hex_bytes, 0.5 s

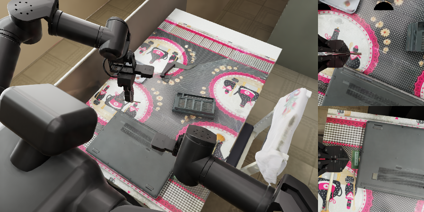R 98 866 259, 0 100 0, 38 0 92, 0. L -133 873 579, -1 100 -7, -18 -7 -98, 4. Camera 933, 0 85 53, 100 0 0

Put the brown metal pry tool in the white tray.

8428008AF8017FE7F24BE74C47C8028997F9A33FFF
